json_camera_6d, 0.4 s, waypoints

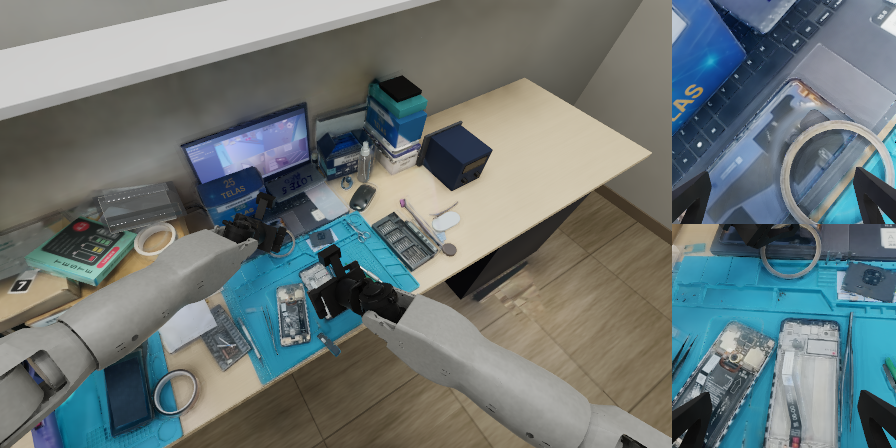R -23 140 775, -50 -4 86, 78 -45 43, 89. L -197 20 918, 7 -6 100, 94 33 -5, 89. Base. Camera 816, 0 -59 -81
{"right": {"position": [-0.023, 0.140, 0.775], "rotation": [-0.372, -0.893, -0.254, 0.781, -0.448, 0.434], "gripper": 0.089}, "left": {"position": [-0.197, 0.020, 0.918], "rotation": [0.322, -0.943, -0.081, 0.944, 0.326, -0.045], "gripper": 0.089}, "base": [0.000, 0.000, 0.000]}

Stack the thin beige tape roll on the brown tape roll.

{"right": {"position": [-0.019, 0.253, 0.772], "rotation": [-0.525, -0.847, -0.086, 0.709, -0.491, 0.506], "gripper": 0.089}, "left": {"position": [-0.197, 0.020, 0.918], "rotation": [0.322, -0.943, -0.081, 0.944, 0.326, -0.046], "gripper": 0.089}, "base": [0.000, 0.000, 0.000]}
